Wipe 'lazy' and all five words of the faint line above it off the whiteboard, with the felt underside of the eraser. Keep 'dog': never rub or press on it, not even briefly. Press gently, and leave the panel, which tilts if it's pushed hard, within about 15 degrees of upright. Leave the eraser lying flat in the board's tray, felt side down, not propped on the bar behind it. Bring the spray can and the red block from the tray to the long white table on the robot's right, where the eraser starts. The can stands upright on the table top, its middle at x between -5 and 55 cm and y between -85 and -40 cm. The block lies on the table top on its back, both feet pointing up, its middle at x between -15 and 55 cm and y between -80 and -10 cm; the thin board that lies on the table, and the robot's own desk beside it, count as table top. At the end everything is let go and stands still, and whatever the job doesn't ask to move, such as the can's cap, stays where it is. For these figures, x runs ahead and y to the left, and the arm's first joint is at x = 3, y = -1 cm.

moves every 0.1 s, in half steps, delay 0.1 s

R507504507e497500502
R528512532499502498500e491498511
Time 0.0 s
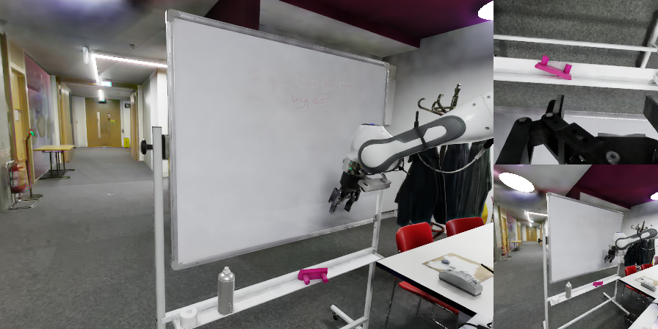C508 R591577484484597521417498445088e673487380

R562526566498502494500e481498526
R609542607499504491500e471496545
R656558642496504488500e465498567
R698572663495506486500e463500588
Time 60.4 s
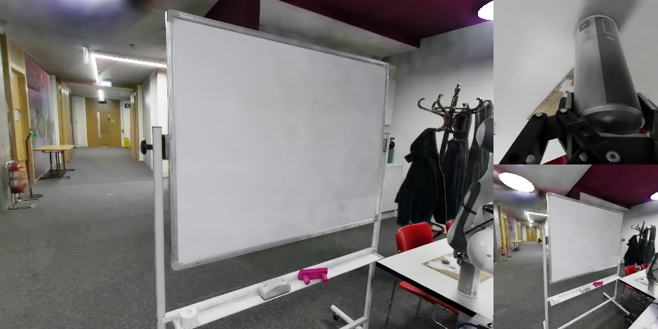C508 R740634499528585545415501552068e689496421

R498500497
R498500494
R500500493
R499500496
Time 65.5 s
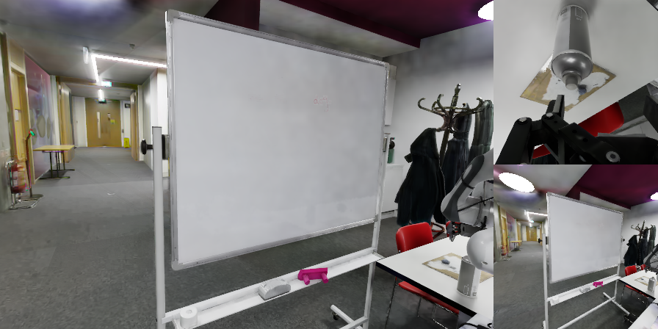C508 R726608497523585547412498547088e671487391

R377546606502486513500e525512590
R359554609501486512500e515516603
R343560608500484510500e500522613
R328568604501484509500e483528620
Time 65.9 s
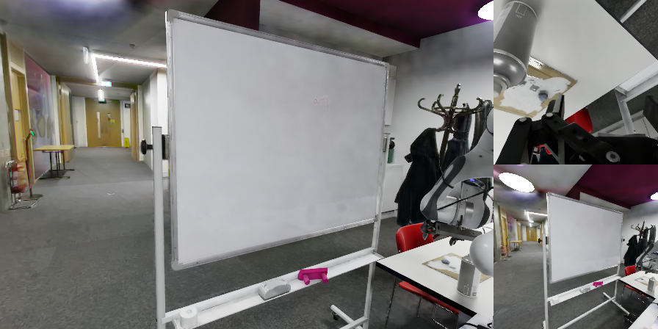C508 R703615513511587548407492536088e673488403

R314574597500482507500e465536623
R299580587498480504500e443542622
R293582575499478498500e421550613
R292584563501478494500e401556603
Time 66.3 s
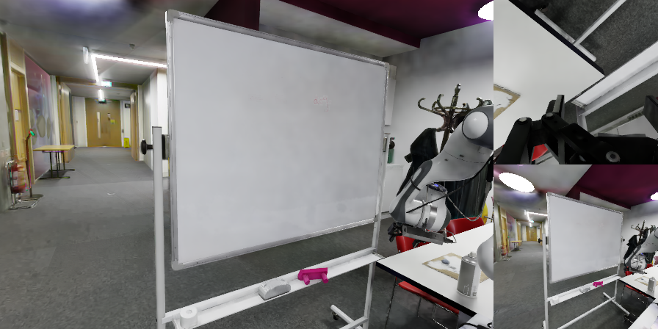C508 R671626524501588547404488524088e666493418

R290584547503480493500e385562587
R290584533505480494500e373566569
R292580519507478493500e363570549
R297576508509478491500e359574527
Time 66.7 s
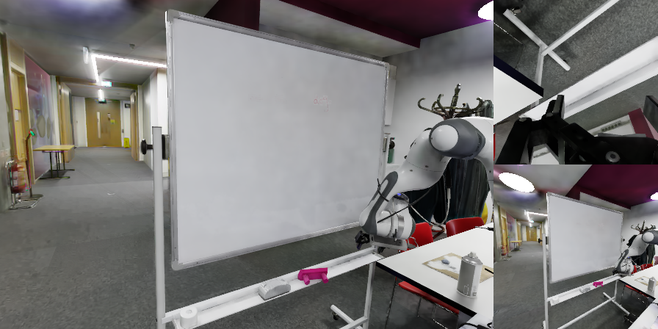C508 R637637528497589546401491511088e649501427

R306570497512476489500e357574507
R317560489515476489500e360574487
R328554480516480491500e369572471
R341546474517480493500e380568460
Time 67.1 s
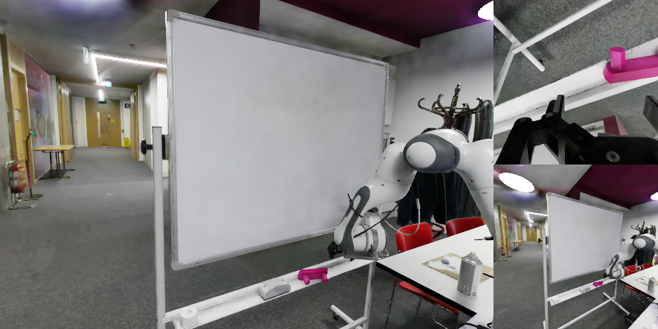C508 R607647524494587549400496496088e629510427

R359540471515482494500e395564457
R377532473515482497500e414558459
R398526477513486498500e433550465
R425518485512488499500e451540473
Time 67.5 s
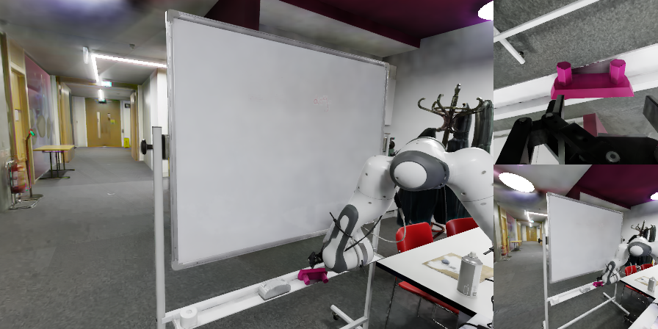C508 R586652517492584553401499486088e615518420

R454512494510494500500e467530485
R477506502507498503500e482518496
R493500507
R501498509
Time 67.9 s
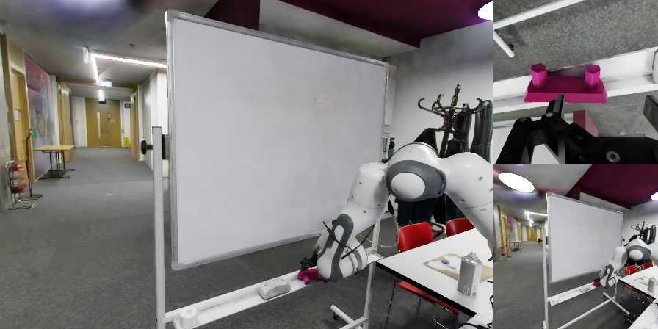C508 R579654515490583555402501481088e610521417

R502496506
hold
hold
hold
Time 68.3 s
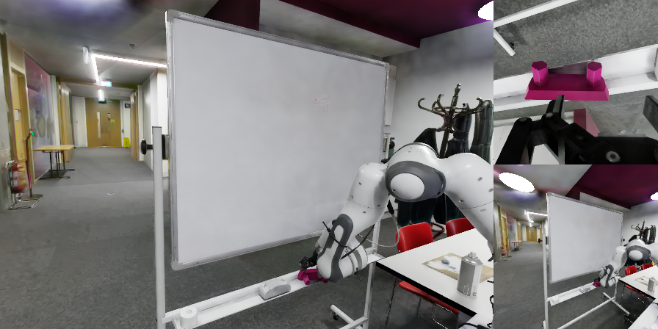C508 R579653516490582556402500482088e610522417

hold
R504502499
R504502499
R506502498
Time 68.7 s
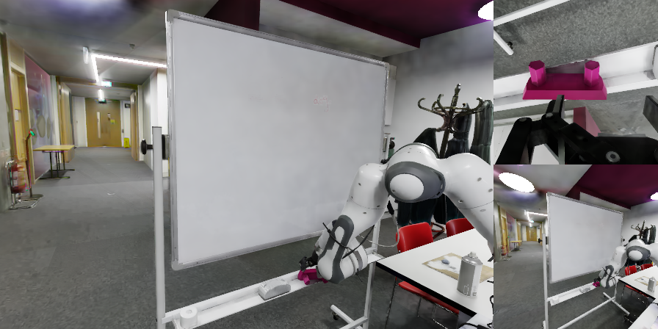C508 R579654516490582556402500482088e610522417

R504500499
hold
hold
hold
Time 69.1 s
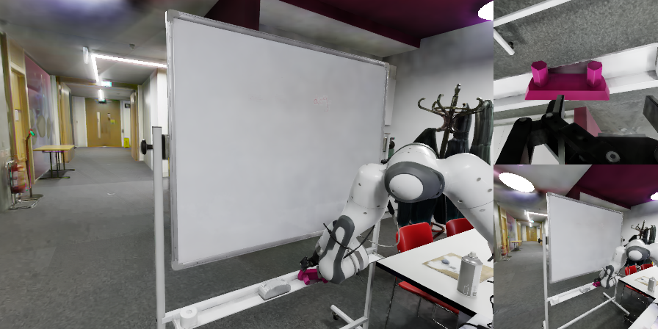C508 R580654517490582556402500483088e610522418

R498498497
R498498497
R498498497
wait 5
R498524514500500500474
R495550528499502498474
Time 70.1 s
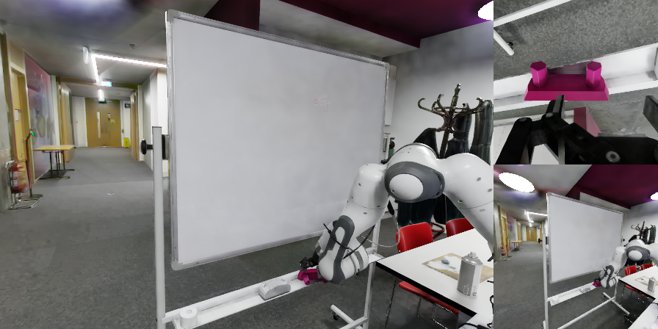C508 R580654516490582556402500482086e610523419

R493554532499502498476
R491570546502500499487
R487578551
R486578552
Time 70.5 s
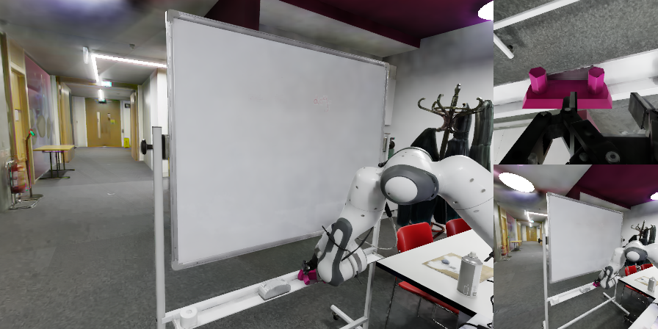C508 R580660519490583555402500483061e610527422

R488562545
R488556541
R486548535
R485544533
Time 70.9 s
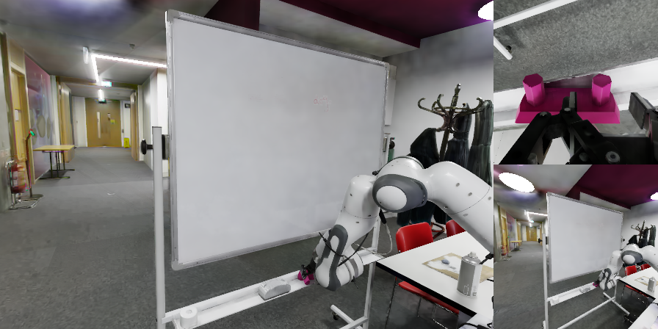C508 R580666523490583555402500483062e608533427

R487542529
R488540528
R490538524
R490536524
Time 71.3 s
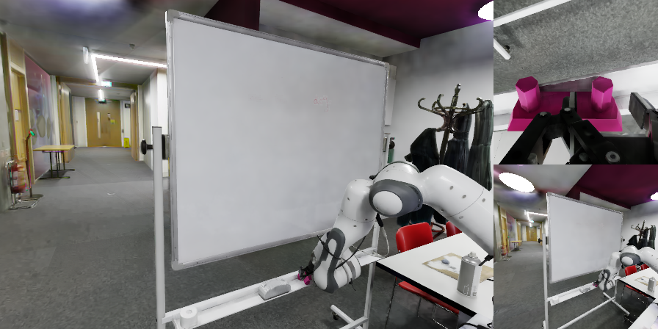C508 R579670526490583555402500483062e608536429

R490536524
R491534521
R493530517
R493526515
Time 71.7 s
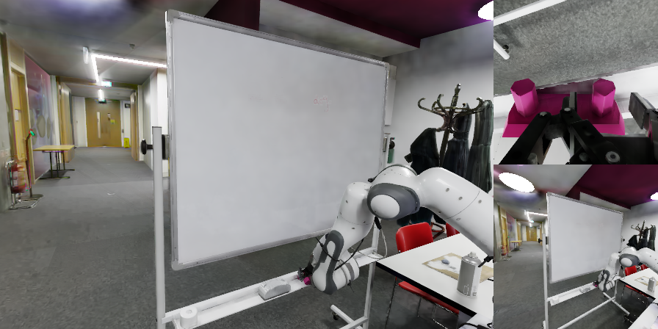C508 R578672528490582556402500483062e607539430

R494522512
R493518510
R494518509
R494518509
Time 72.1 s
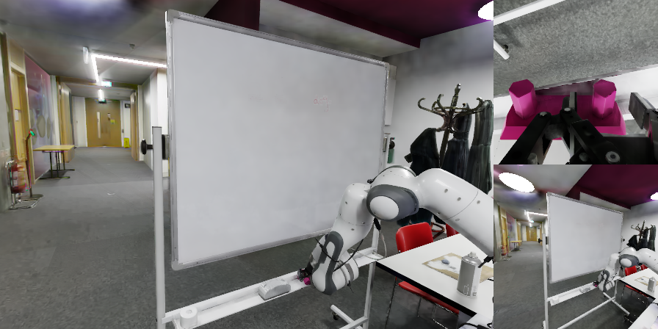C508 R578673528490582556402500483062e607540431

R496518508
R497514507
R499508506
hold
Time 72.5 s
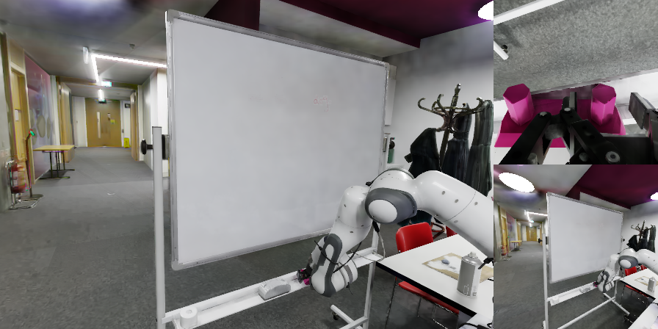C508 R577676529490582556402500483062e607542431

R501496502
R502494499
R502494499
R503494498
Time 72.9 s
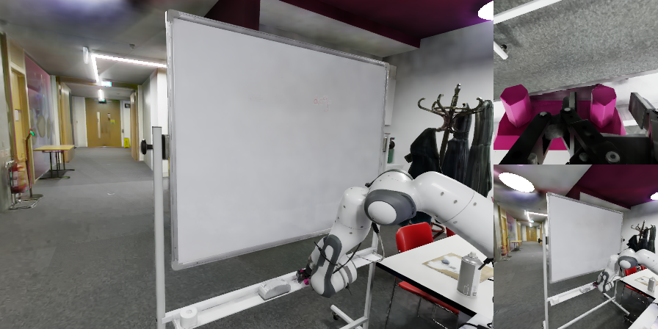C508 R577676530490582556402500483062e606543432

R503496498
R502496496
R502496496
R502496496
R502496496
R502496496
R501496494
R501496494
R501496494
R501496494
R502498496
hold
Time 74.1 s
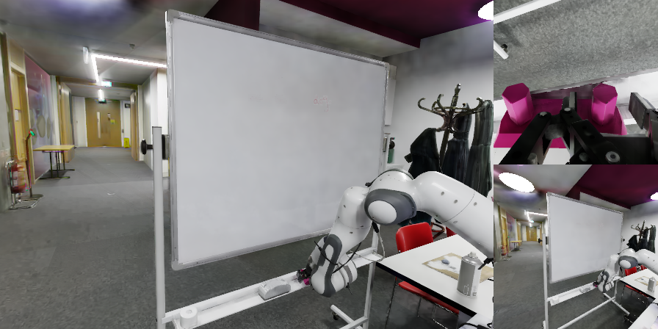C508 R577675529490582556402500483062e607543432

hold
hold
R498500501500500500460
R498500501500500500460
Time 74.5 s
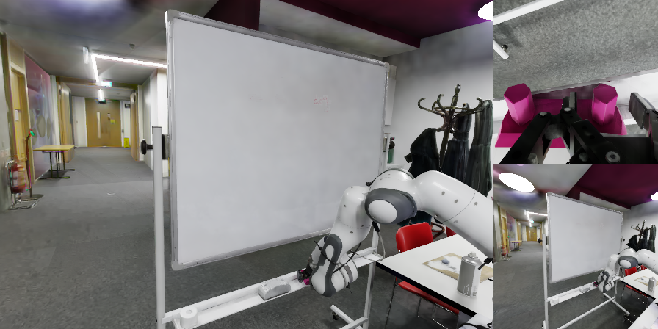C508 R578675529490582556402500483060e607542431

R498500501500500500460
R498500501500500500460
R498500501500500500460
R498500501500500500470
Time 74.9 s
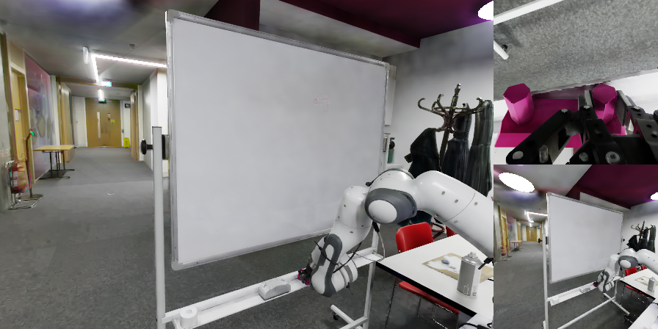C508 R577675529490582556402500483027e607542431

R498500501500500500475
R498500501500500500475
R498500501500502500475
hold
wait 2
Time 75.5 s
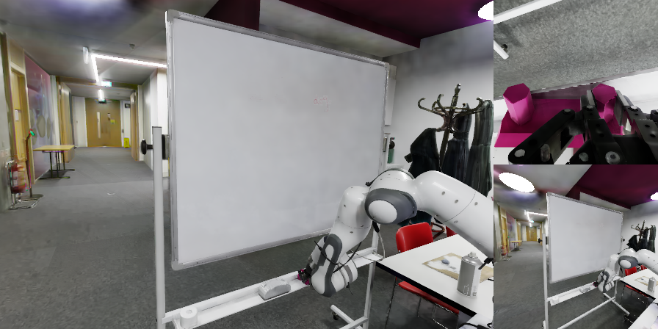C508 R577675529490582556402500483025e606542431

R503504500
R506480498
R508456494
R520426480495500496490
R529400465488500494490
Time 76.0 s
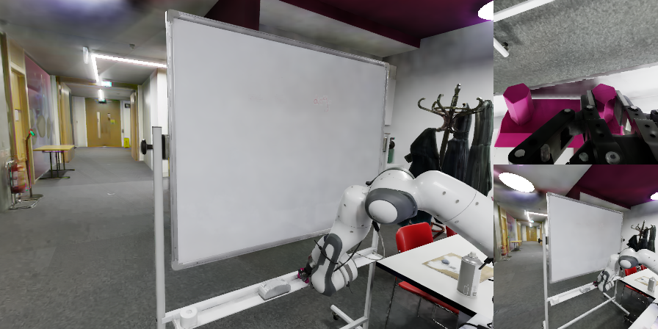C508 R578671530490581557401500483025e607538429

R543382450481500491490
R552372438476498488490
R557370429473496487490
R561370424473494487490
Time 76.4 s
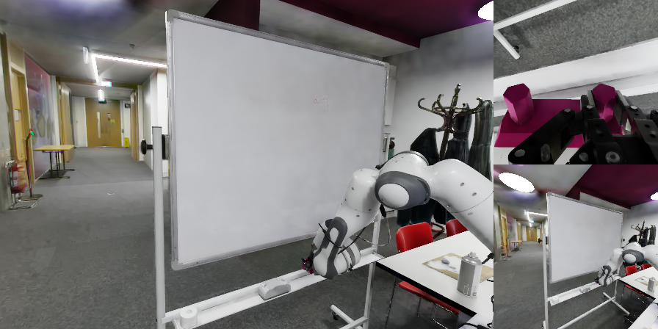C508 R583655526496586551401504486025e611525422

R545408436480494492490
R528446453487494495490
R514478468493492497490
R508496484498492497490
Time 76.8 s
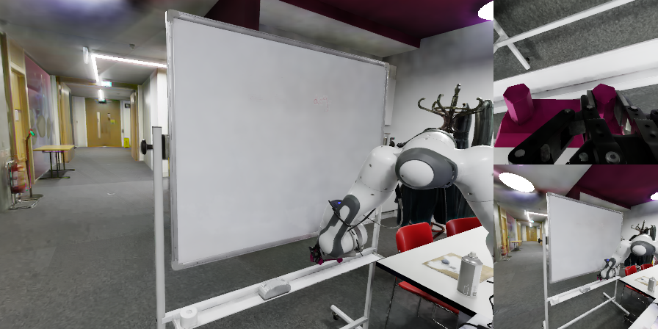C508 R588644519498590544401505486025e617513415

R505500494498492497490
R500498500500492497490
R497494502500494500490
R497494502
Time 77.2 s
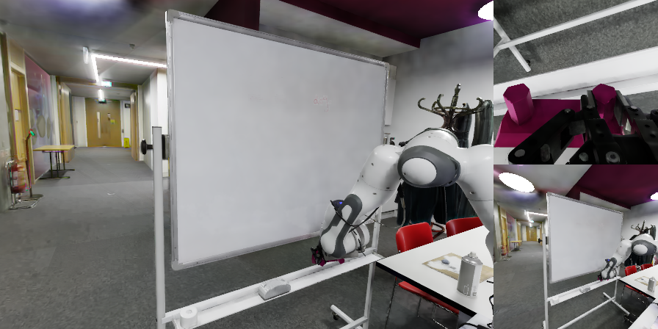C508 R589645518499590543402506483025e618512415

R497494502
R498494504
R500496503
hold
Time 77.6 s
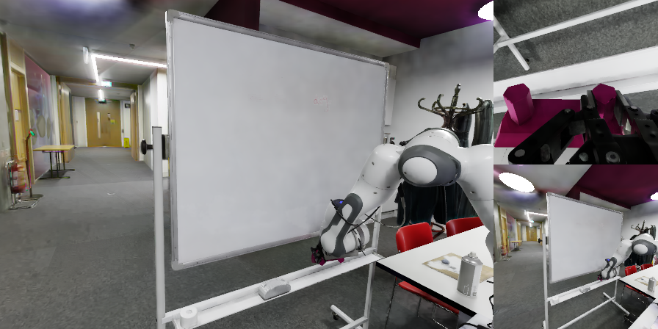C508 R589644518498590543402506482025e619511415

hold
hold
hold
hold
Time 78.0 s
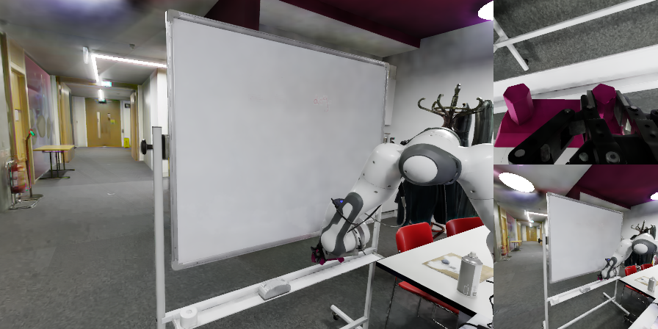C508 R589644518497590543402505482025e619511415

R528498502493492487490
R560492504487482475490
R588488506482476464490
R599480508479474461490
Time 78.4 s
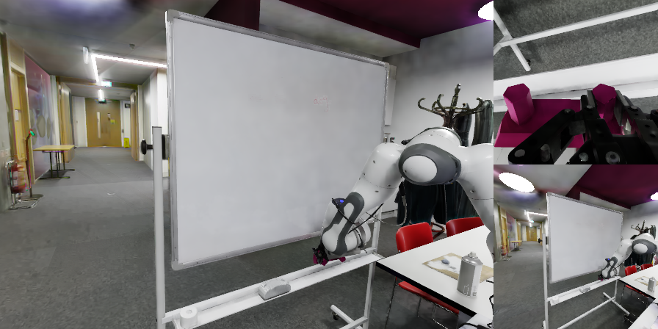C508 R593644519501592540403511477025e620510416

R600476505479474464490
R596474503479474464490
R573480499482478471490
R573480502485480472490
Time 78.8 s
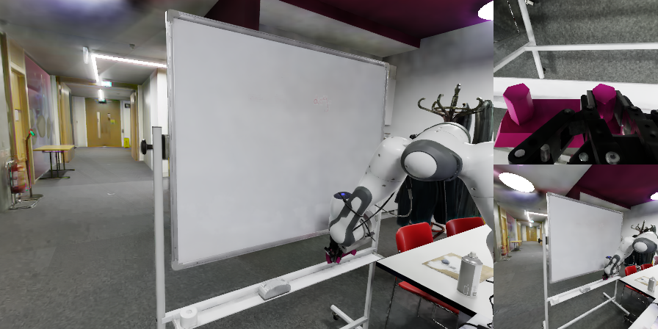C508 R609642520514594531411526462025e624508416

R576482502485480472490
R571484503486482473490
R578482506485480472490
R582480508483478470490
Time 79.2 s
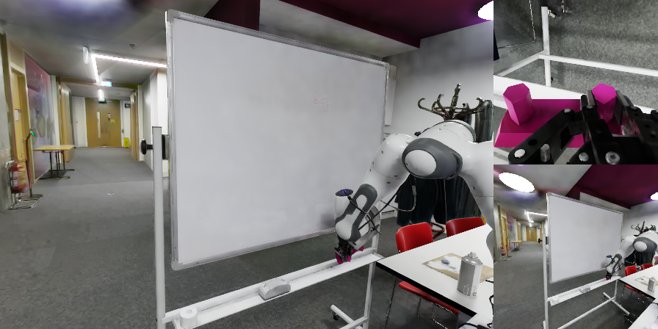C508 R620640520523594526420534451025e625507417

R570480509486482473490
R574480511485482472490
R581480513484480467490
R565482515487482472490
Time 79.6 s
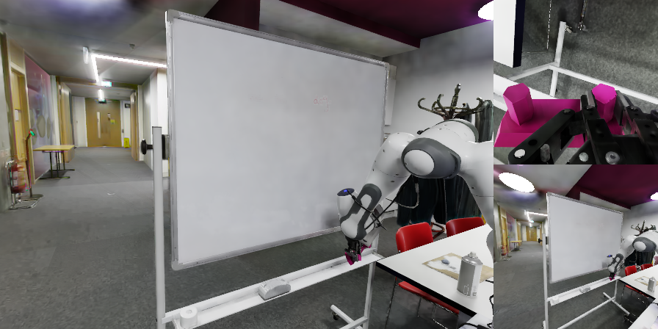C508 R634639519535591520433540438025e627506417

R571482520486480471490
R578484523485478466490
R562486522489484471490
R569488524489482468490
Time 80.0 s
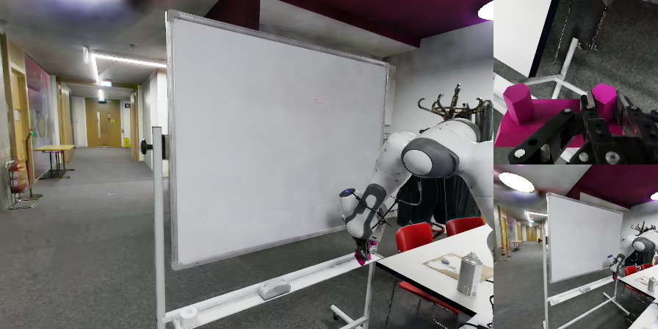C508 R645638519544588517445541427025e627506418

R576488527488478462490
R587488529484474457490
R594490531483472453490
R592490532483472453490
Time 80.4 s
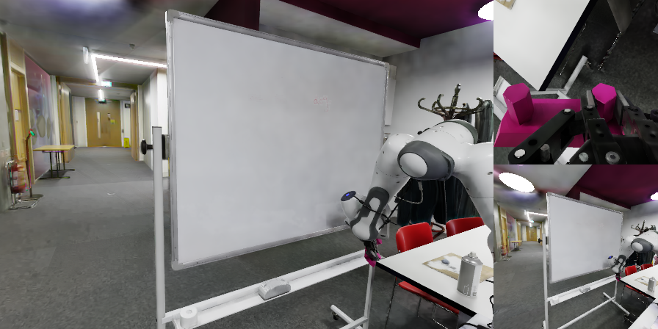C508 R654637519553583516460542418025e626508420

R589490535485472452490
R584490535485470452490
R582490535485470452490
R579492534485470452490
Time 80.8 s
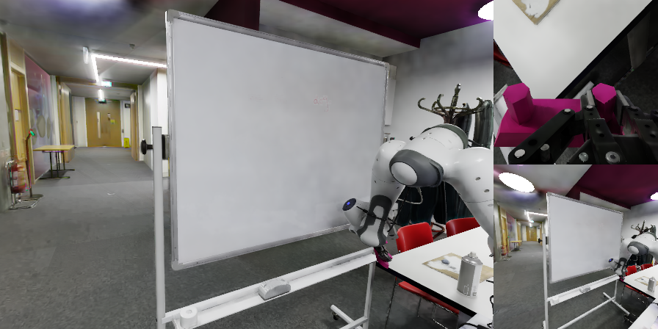C508 R669638520568572517484537408025e621513422

R577494536485470452490
R577496536485468452490
R577498538486468453490
R582502539486466453490
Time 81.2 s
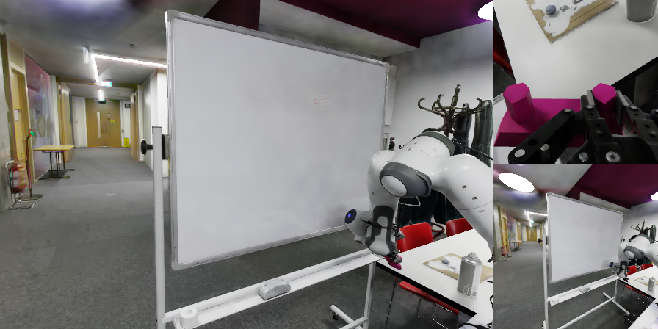C508 R681639521579558520505526404025e615521424

R588504540487466455490
R592504540487464455490
R595504540487464455490
R590508543486464453490
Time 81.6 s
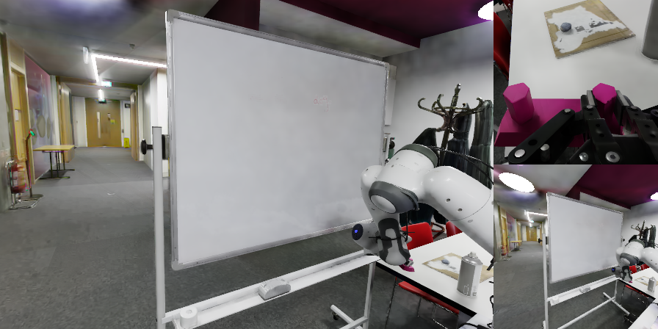C508 R695642521585545527524512404025e609533427

R581510545487464455490
R554504548494472465490
R536510550502480476490
R521512554509486486490
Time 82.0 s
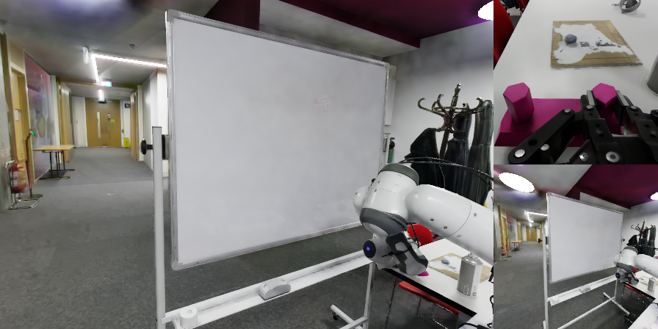C508 R707647521588535533537496407025e604547430

R512512558514490492490
R510512555514492495490
R507512551513494498490
R505512548513494498490
